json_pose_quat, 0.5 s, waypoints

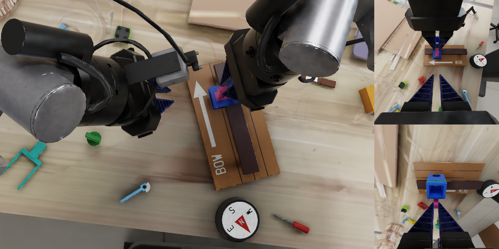R 324 85 112, -4 12 -99, -93 -35 0, 13. L 290 184 153, 23 -62 -75, -93 -36 2, 17. Camera 126 220 847, 17 -10 -98, 9 -99 12
{"right": {"position": [0.324, 0.085, 0.112], "rotation": [0.039, -0.821, 0.567, 0.053], "gripper": 0.013}, "left": {"position": [0.290, 0.184, 0.153], "rotation": [0.205, 0.774, -0.527, 0.286], "gripper": 0.017}}

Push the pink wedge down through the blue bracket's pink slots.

{"right": {"position": [0.326, 0.082, 0.104], "rotation": [0.042, -0.818, 0.571, 0.053], "gripper": 0.000}, "left": {"position": [0.289, 0.184, 0.153], "rotation": [0.204, 0.773, -0.528, 0.286]}}
